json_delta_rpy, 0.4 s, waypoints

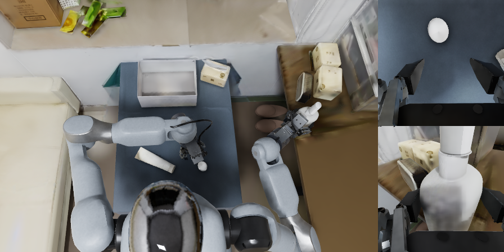R 437 -575 209, 57 -77 -28, -81 -59 0, 78. L 308 -83 84, -11 -15 -98, -39 91 -10, 71. Camera 24 -37 1258, 34 -2 -94, -4 -100 1

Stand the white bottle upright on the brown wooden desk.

{"right": {"position": {"x": -23.0, "y": -77.2, "z": -8.0}, "rotation": {"roll": 0.0, "pitch": -0.2, "yaw": -6.2}, "grip": 0.38}, "left": {"position": {"x": -36.0, "y": -31.1, "z": -15.6}, "rotation": {"roll": 6.0, "pitch": -7.4, "yaw": -12.5}}}
